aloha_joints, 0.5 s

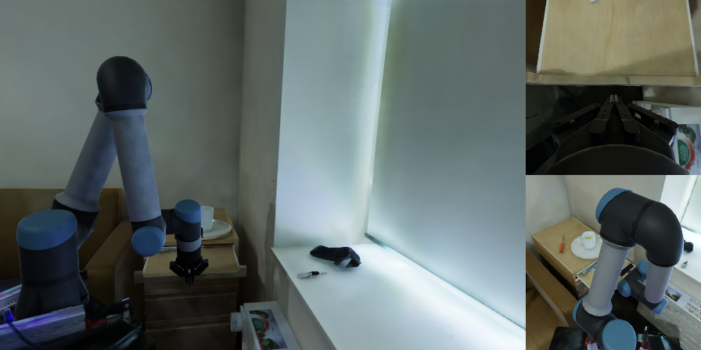R joints -218 -67 148 -172 -68 -88, 397 -26 2, 24 28 -93, 76 -64 0, 1. Camera -284 -845 508, 79 60 -14, 61 -79 2
[-3.809, -1.162, 2.591, -3.011, -1.191, -1.536, 0.02]

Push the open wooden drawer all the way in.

[-3.756, -1.145, 2.570, -3.028, -1.180, -1.479, 0.00]
